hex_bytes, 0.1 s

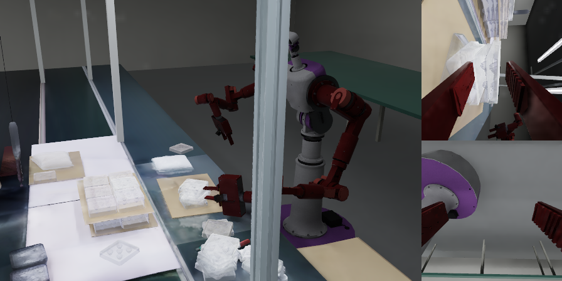R 106 893 2451, 36 92 12, -36 2 93, 92. L -13 814 1599, -85 16 50, -13 -99 9, 33. Base. Camera 900, 0 34 94, 100 0 0

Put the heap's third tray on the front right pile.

80080080080080080000080081D8598007F680AA9B800800800
